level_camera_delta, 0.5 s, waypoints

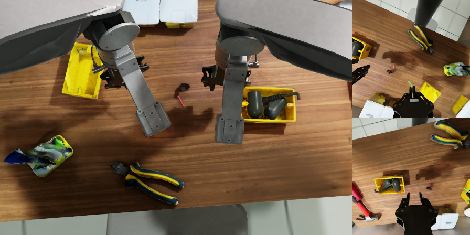R 85 761 251, 0 100 0, -99 0 11, 32. L -100 762 259, 0 100 -1, -89 -1 -46, 4. Camera 850, -1 97 24, 100 1 0

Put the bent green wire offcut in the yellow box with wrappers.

R437511522500508500499 L421505530501524500496
